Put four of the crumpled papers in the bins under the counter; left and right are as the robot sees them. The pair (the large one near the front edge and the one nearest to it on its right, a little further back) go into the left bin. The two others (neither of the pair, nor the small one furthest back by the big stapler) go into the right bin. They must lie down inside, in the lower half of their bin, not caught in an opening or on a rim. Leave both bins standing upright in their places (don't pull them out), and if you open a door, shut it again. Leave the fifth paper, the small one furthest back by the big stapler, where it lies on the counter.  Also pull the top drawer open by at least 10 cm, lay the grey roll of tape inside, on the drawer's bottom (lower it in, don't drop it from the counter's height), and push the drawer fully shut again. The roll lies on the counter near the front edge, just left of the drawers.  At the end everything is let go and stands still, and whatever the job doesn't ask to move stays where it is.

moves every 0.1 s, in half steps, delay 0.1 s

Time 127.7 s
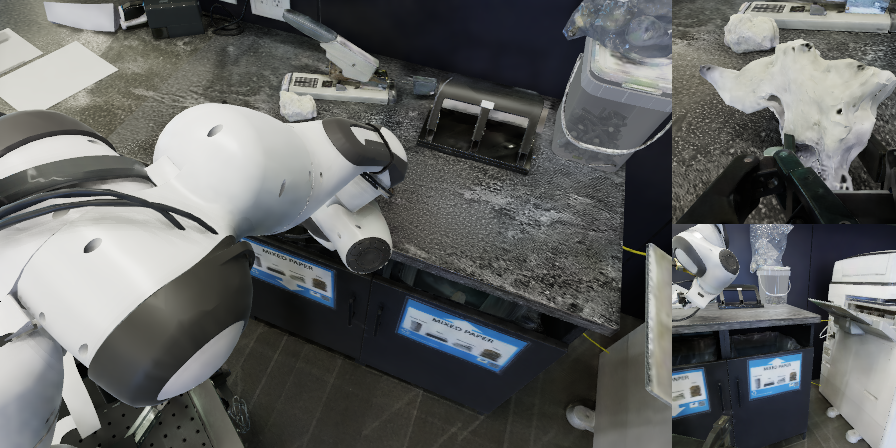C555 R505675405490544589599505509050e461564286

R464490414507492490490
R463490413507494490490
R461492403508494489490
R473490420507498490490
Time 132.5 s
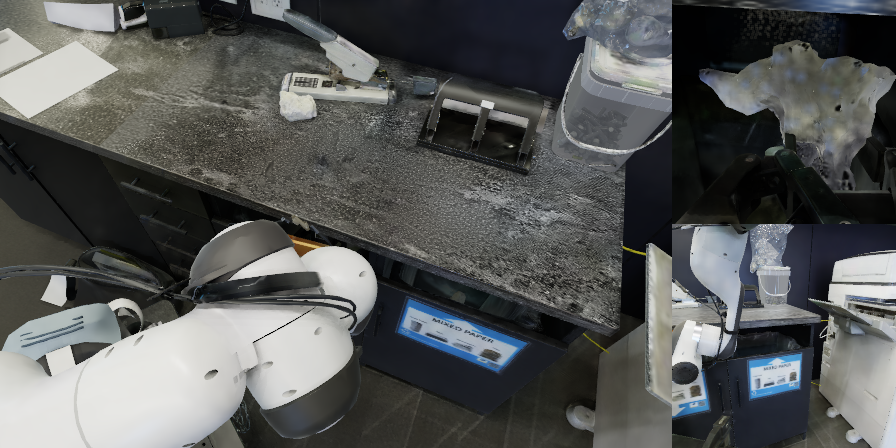C555 R500721406532514594595496468056e486606290

R516508496497508494532
R514506497496508496522
R514506497496508496513
R511506497497506497500
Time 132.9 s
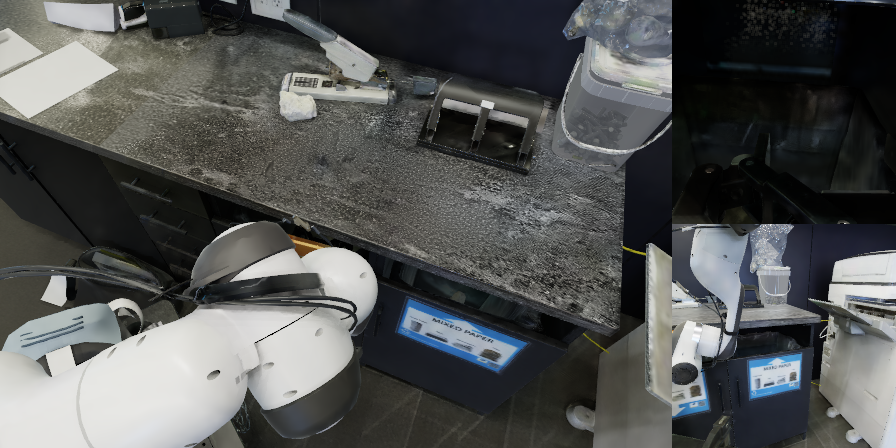C555 R501721406533514593594495467086e486606290

R506504497
R504504499
hold
hold
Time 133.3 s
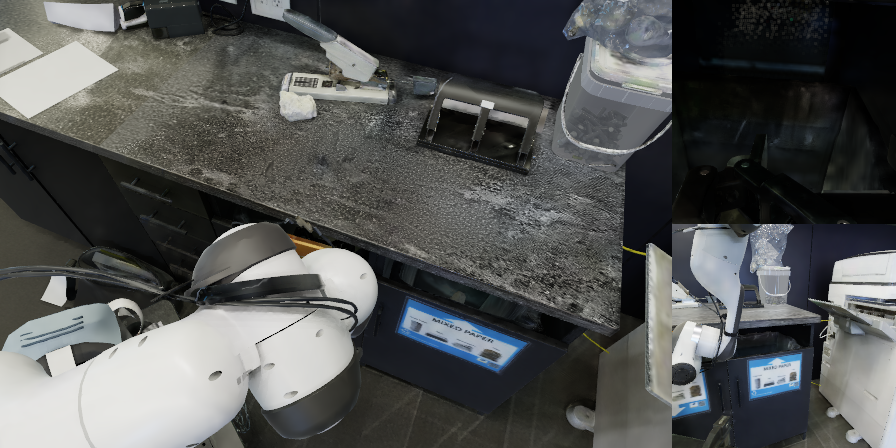C555 R502722405535515592594494465088e486607290

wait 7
R491498477
R483498458
R471498429
R463496410
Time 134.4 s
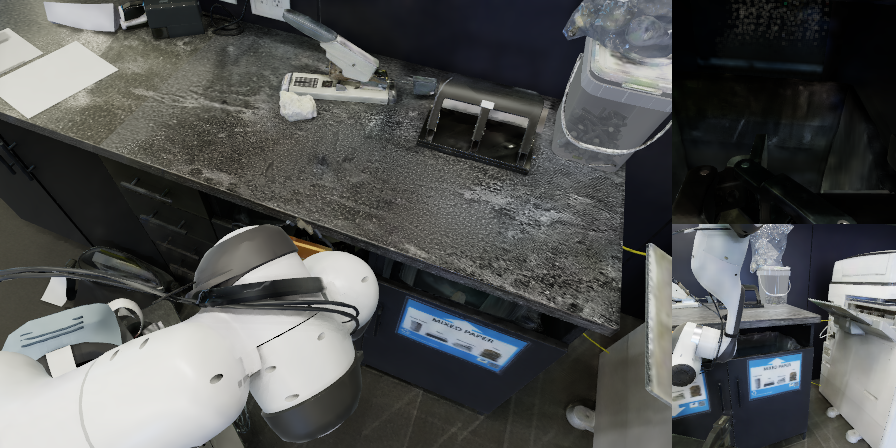C555 R501722403537515592593495464088e487607288

R458492403
R455488397500494497500
R455484394500494497500
R454480393500492497500
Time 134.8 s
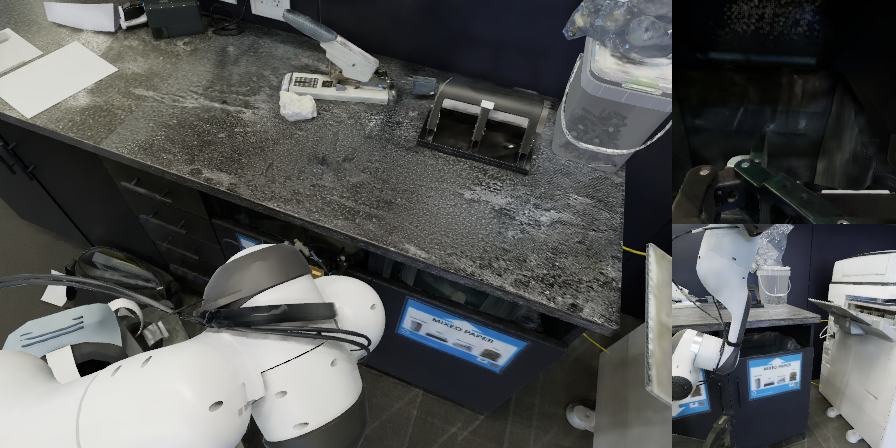C555 R496724390538515591592495462088e489606282

R463480418500492497500
R463478418500492497500
R460476415500492497500
R456476406500492497500
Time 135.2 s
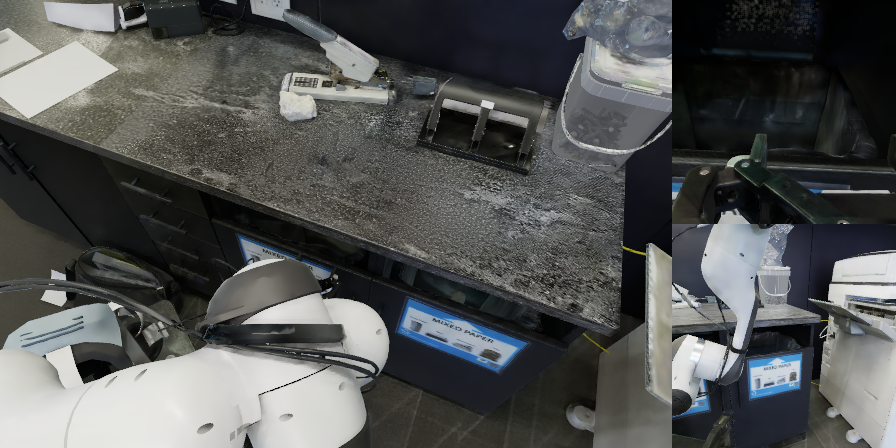C555 R493724380538515591592495462088e490605277

R463478421500494497500
R463458415500494497500
R460438410500494497500
R463424415500492497500
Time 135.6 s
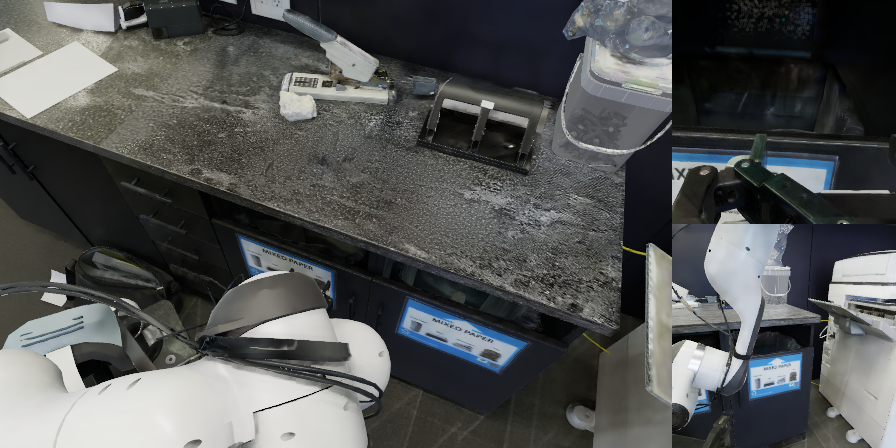C555 R489722369538514591592494462088e491602272

R457420415497492500500
R500500500500500500500
R500500500
R510504513
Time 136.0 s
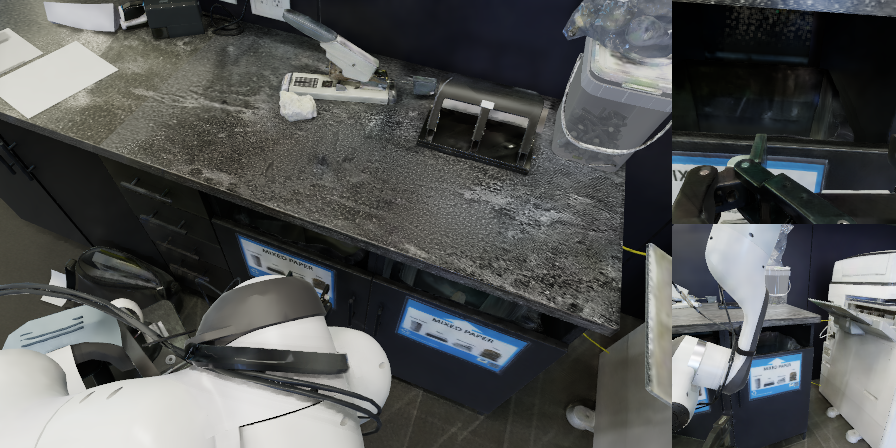C555 R489719366539514591592494462088e490598269

R503504511
R497504509
R496504504
R496502504
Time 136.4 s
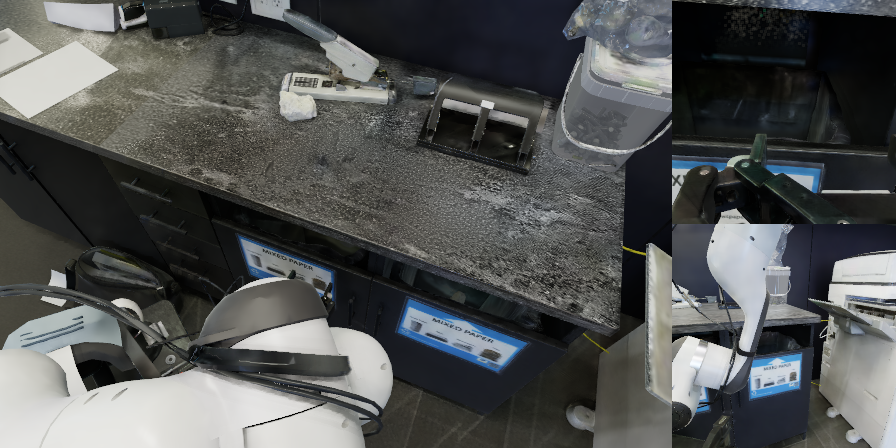C555 R490719367539513591592494461088e490599269

R497502503
hold
hold
hold
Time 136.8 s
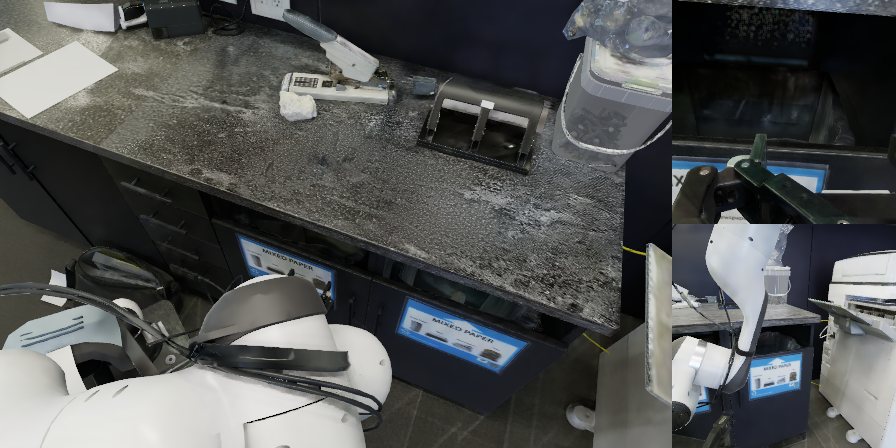C555 R489719368539513591592494462088e490599270

R501502496
R501502496
R504490504492500503500
R507478513486500506500
R506458520476500510500
R503436523468498513500
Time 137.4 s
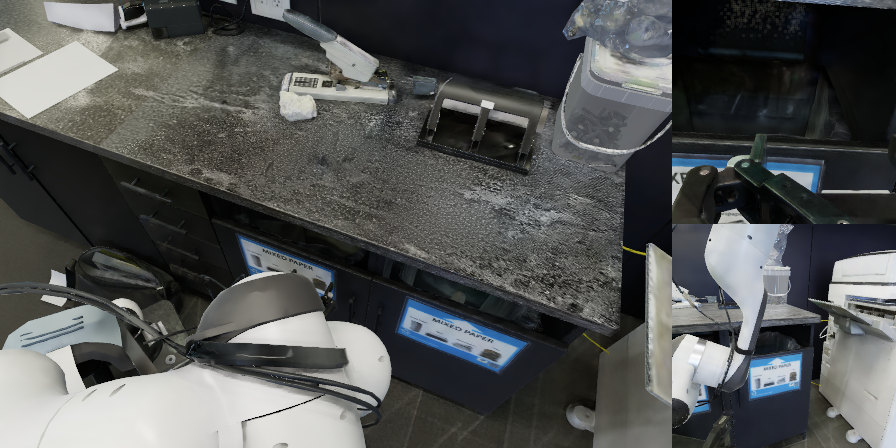C555 R491720368540517590591494460088e489597271

R494420511462498516500
R489412497459498519500
R486418483465498516500
R487428476469498514500
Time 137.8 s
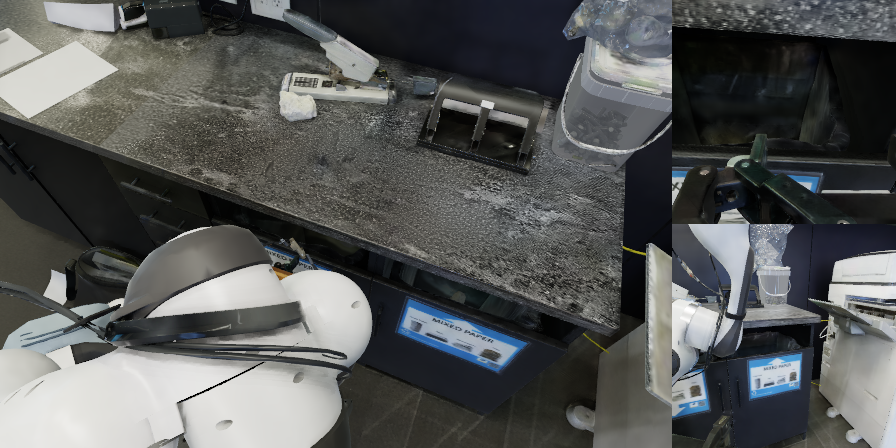C555 R492713372539535585592493460088e481582273

R489452475480498509500
R489470477487498507500
R489486480493500504500
R487494485496500504500
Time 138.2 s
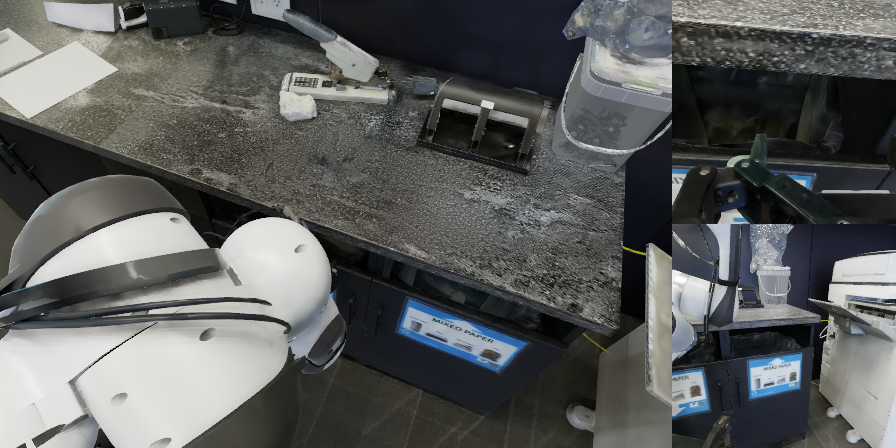C555 R492706371538544581592492462088e472569274

R489496489
R490494490
R494492492
R497490494
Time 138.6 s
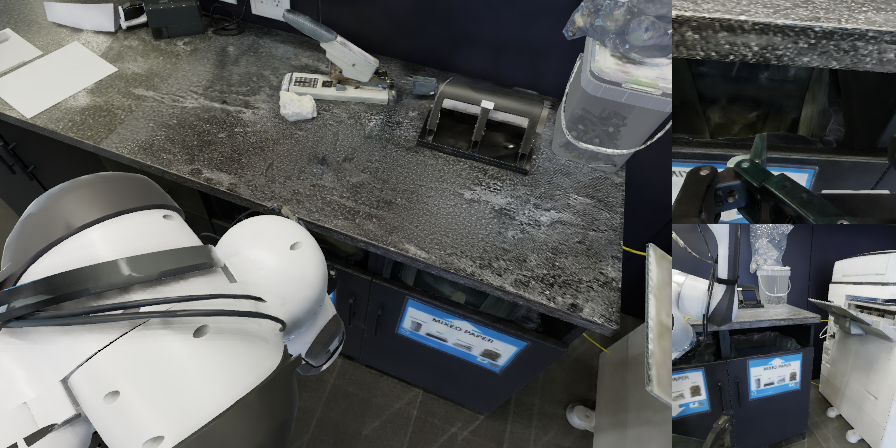C555 R491706370537546581592493462088e471568274

R500492497
R501494499
hold
hold
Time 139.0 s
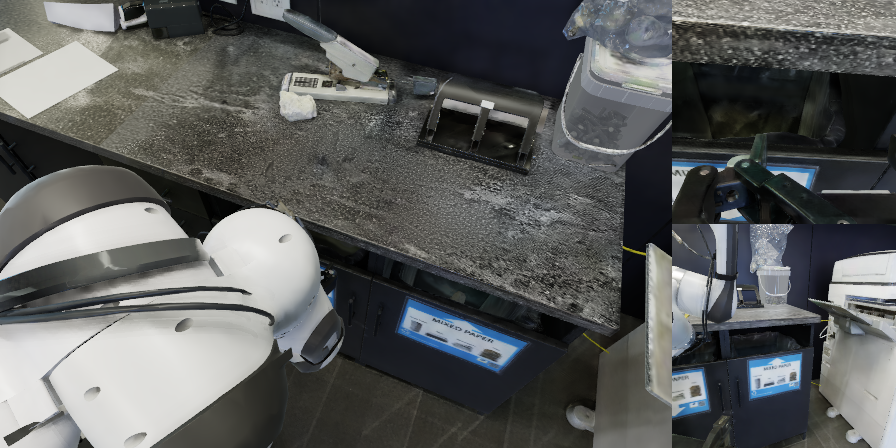C555 R490705370537546581592493462088e470567274

hold
hold
hold
hold
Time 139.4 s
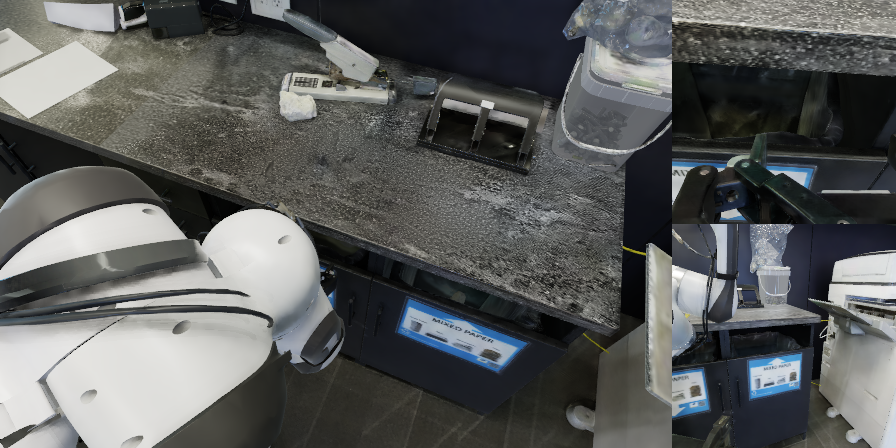C555 R491705369537546581592493462088e470567273

hold
hold
hold
hold
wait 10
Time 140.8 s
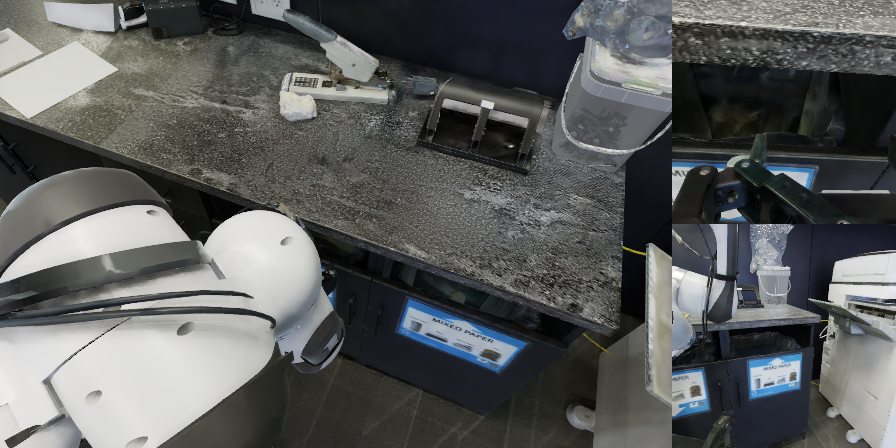C555 R491705369537546581592494462088e470567273

done
